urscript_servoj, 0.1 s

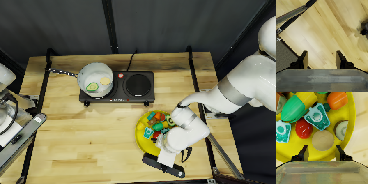R joints 36 4 -35 0 31 -30, -233 -222 51, -1 0 -100, -40 -92 0, 61. L joints -37 -40 -39 0 79 0, -171 308 285, 0 0 -100, 80 -60 0, 59. Camera -299 -82 886, 40 -2 -91, -4 -100 1
servoj([0.6310, 0.0616, -0.6045, 0.0045, 0.5386, -0.5282]) # right
rq_move(79) # right
servoj([-0.6465, -0.6993, -0.6831, 0.0038, 1.3768, -0.0002]) # left
rq_move(86) # left

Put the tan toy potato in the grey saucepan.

servoj([0.6310, 0.0869, -0.6017, 0.0037, 0.5143, -0.5275]) # right
rq_move(78) # right
rq_move(84) # left
